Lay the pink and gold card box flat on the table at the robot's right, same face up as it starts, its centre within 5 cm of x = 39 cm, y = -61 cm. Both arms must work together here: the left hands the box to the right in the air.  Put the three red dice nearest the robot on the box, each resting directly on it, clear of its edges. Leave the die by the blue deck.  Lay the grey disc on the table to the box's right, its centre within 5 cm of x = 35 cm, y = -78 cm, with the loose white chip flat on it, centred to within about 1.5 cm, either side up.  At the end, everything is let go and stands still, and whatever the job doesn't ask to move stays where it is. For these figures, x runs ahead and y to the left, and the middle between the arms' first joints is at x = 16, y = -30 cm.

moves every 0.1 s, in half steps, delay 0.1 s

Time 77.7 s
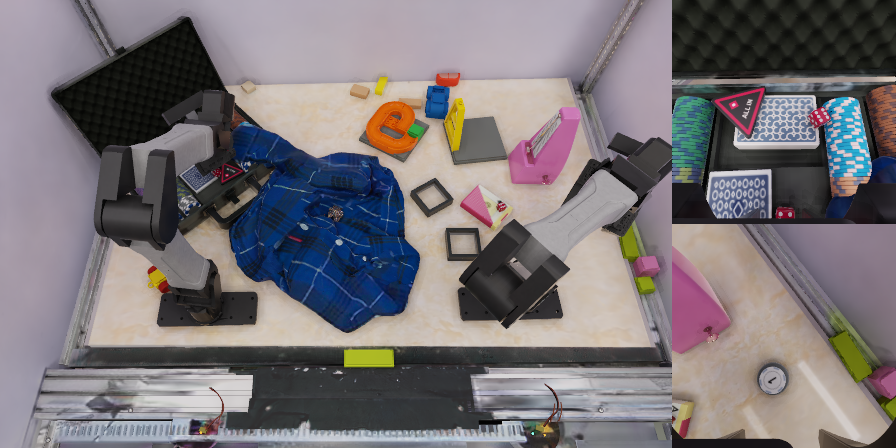C561 R618712372531584544582500443064 L423727421456574551576500565036

L509506501497508497500
L508506500497508497500
L508506498495508497500
L510506497495508497500
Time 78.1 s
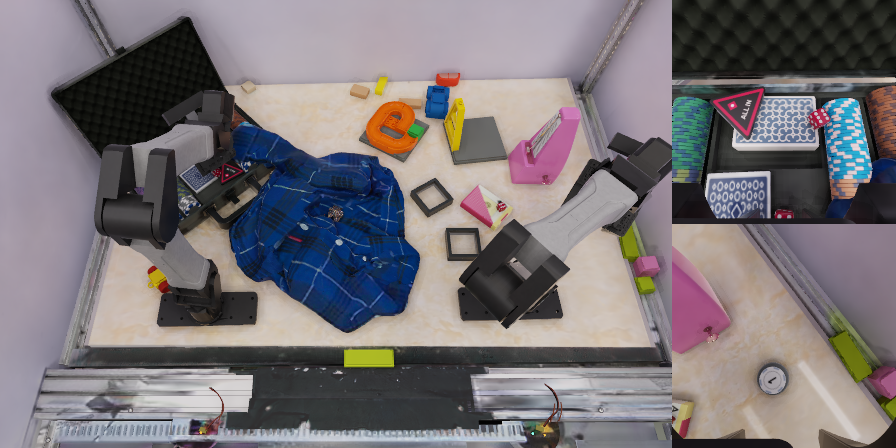C561 R618712372531584544582500443064 L423727422457574552576500564036

L508506498496508499500
L506504498497506499500
L504502499
hold
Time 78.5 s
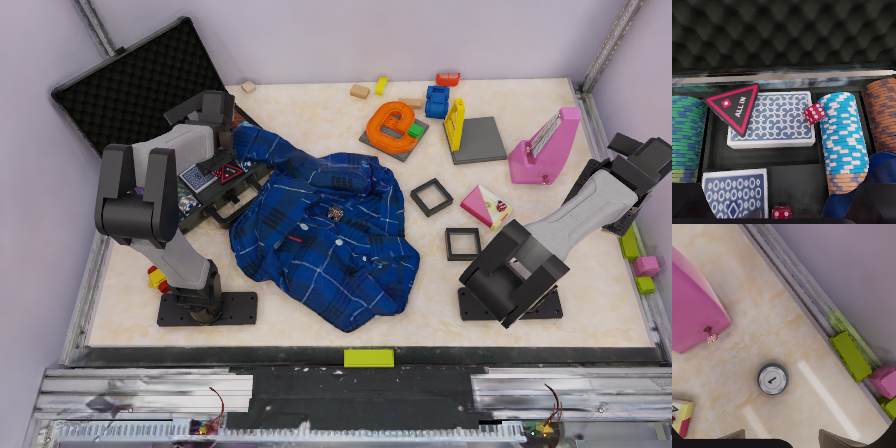C561 R618712372531584544582500443064 L424728422459575552578500562036

hold
hold
hold
L500498500500498500465
